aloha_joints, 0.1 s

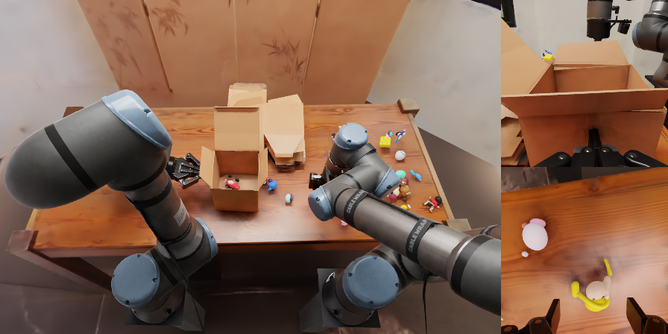R joints -59 -74 -145 -50 90 -143, 315 -247 63, 0 -1 -100, 11 99 -1, 70. L joints -50 -100 -132 -104 43 159, 353 143 116, -2 -96 -27, -100 1 4, 0. Camera -159 7 983, 53 0 -85, 1 -100 0
[-0.879, -1.747, -2.312, -1.808, 0.750, 2.783, 0.00, -1.021, -1.299, -2.533, -0.881, 1.565, -2.496, 0.80]

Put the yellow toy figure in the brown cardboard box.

[-0.879, -1.747, -2.312, -1.808, 0.750, 2.783, 0.00, -1.021, -1.362, -2.570, -0.782, 1.565, -2.467, 0.80]
